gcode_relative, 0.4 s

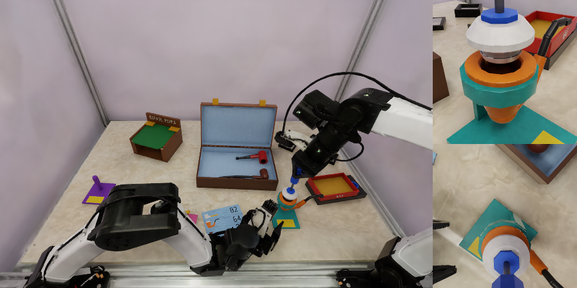R 221 -207 200, 20 18 -96, 65 -76 -1, 21. L 167 -148 55, 68 -72 -16, -73 -68 0, 54. Camera -172 28 638, 76 -1 -65, -1 -100 1

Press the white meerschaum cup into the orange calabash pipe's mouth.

T1 G91 G1 X-1.0 Y-0.9 Z-5.9 A0.9 B-0.7 C0.0 S0.0
T2 G91 G1 X-0.3 Y-0.2 Z-0.3 A0.0 B0.0 C0.0 S54.8
